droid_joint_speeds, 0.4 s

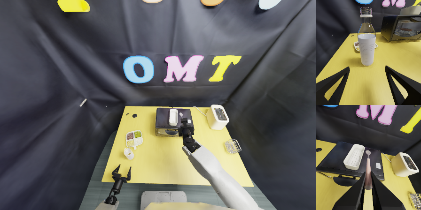R joints 4 -23 31 107 -23 -31 -38, 553 -136 326, 90 -8 -44, 2 -97 23, 13. L joints -30 26 -14 -74 23 -38 2, 321 322 78, 96 -17 -20, -17 -99 0, 89. Torso joints -30. Base. Camera 161 59 995, 66 0 -75, 0 -100 0

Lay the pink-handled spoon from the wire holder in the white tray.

[-0.16, 0.12, 0.16, -0.19, 0.17, 0.10, 0.03, 1.00, 0.00, 0.00, 0.00, 0.00, 0.00, 0.00, 0.00, 0.00, 0.000, 0.000, 0.000, 0.000]
